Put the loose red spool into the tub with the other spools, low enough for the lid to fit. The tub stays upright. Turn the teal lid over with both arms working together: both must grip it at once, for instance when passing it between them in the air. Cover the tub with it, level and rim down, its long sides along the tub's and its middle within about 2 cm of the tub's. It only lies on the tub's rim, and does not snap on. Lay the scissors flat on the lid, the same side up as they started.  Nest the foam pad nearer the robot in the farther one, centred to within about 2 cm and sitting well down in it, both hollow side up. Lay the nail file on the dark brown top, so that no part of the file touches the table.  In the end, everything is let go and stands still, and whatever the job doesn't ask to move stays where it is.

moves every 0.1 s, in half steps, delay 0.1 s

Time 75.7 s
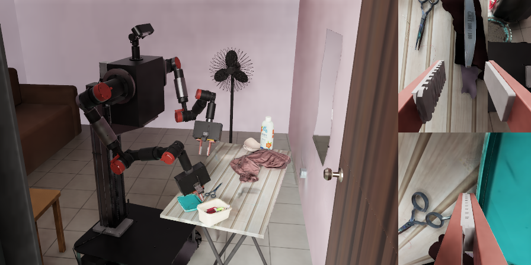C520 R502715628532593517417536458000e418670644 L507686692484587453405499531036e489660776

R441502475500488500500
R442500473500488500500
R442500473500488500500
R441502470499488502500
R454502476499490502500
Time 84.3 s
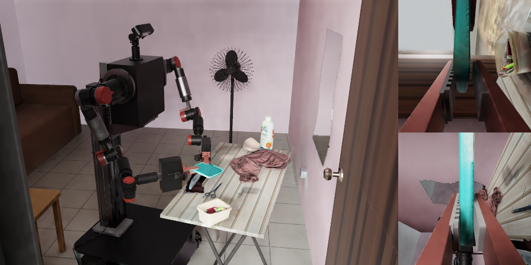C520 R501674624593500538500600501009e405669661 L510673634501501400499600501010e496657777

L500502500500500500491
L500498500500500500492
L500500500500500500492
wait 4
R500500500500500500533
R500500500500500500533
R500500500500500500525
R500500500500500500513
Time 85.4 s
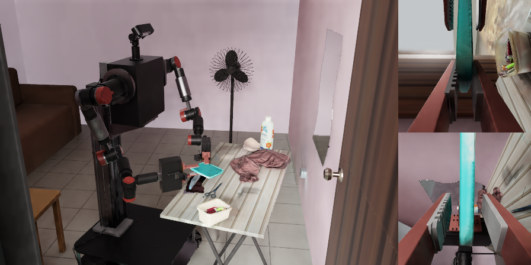C520 R501673624593500538500600500041e404669661 L510674634501501400499600501009e496657777

hold
hold
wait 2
R486500493
R470500488
R451500473500496500500
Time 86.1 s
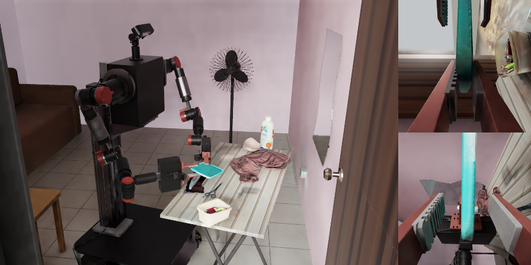C520 R498673623593500538500600500042e404670656 L510674634501501400499600501009e496657777

R437498460500490500500
R471488449500476500500 L500498500500500509492
R507480443500464500500 L500500500500500518492e489506499
R515480450498470499500 L500502500499500535492e489506499
R512486461498478499500 L498500499499500548492
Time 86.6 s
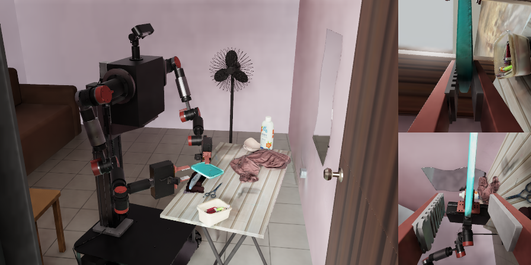C520 R492670610582500557501600500042e404673636 L510674634501501400483599500009e496657777

R505492480498490499500 L500498500501500569492
R501496494 L502500501499500586492
L500500500500500590492
L500500500500500590492
L500500500500500590492
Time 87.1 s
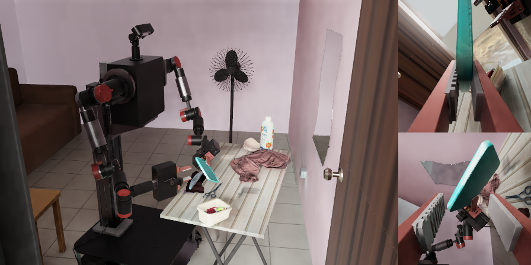C520 R492669607579500561500600500042e408672627 L510674634501500400416554500009e496656777

L500500500500500590492
L500500500501500591492
L500498500501500593492
L500500500500498590492
L500500500500498590492
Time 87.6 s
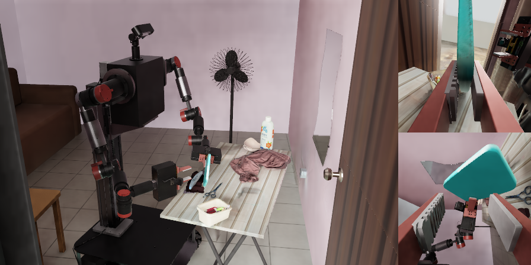C520 R492669607579500561500600500042e408672627 L510673634501501400406466499009e497656777

L500500500501500593492
L500500500501500593492
L500500500500500589492
L500500500499500586492
L500500500500500571492
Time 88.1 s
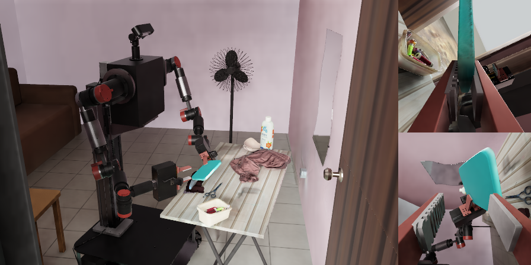C520 R492669608579500561500600500042e408672627 L510673634501501400470405499009e496656777

L500500500500500557492
L500500500500498538492
L500500500500500520492
L498500499499500511492
hold
